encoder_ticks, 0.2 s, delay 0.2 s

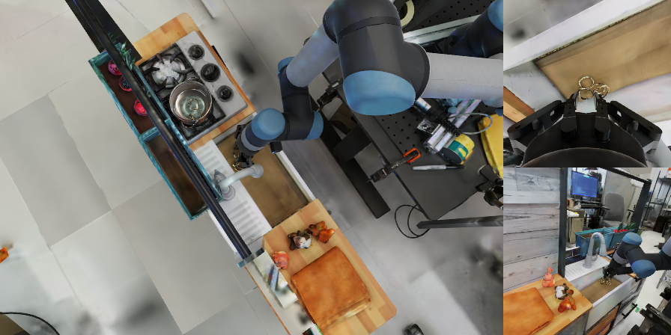R joints -205 -26 102 -184 -87 175, 649 -137 68, 30 -8 -95, 33 94 2, 32. Camera 750 94 1411, -8 -13 -99, -85 52 0
-280,1756,3205,-43,1060,4044,32

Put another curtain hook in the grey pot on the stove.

-285,1730,3219,-28,1061,4040,0
